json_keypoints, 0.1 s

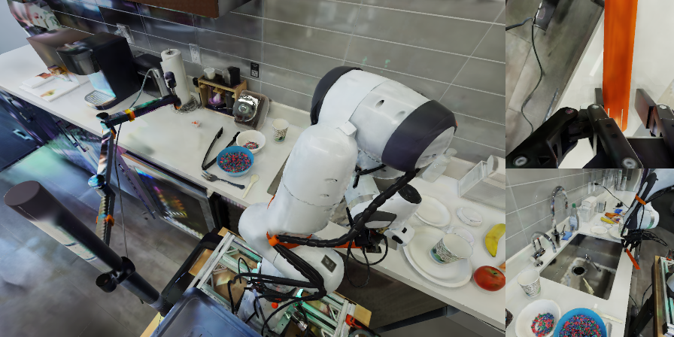R 302 -216 188, 0 1 -100, 88 48 0, 37. Camera -223 -43 1052, 55 34 -76, 52 -86 0
{"arm": {"points": [302.2, -216.5, 308.3, 276.8, -229.6, 188.3, 327.0, -201.8, 188.4]}}

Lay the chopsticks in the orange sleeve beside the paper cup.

{"arm": {"points": [301.1, -219.1, 307.3, 276.1, -233.2, 187.3, 326.2, -204.8, 187.3]}}
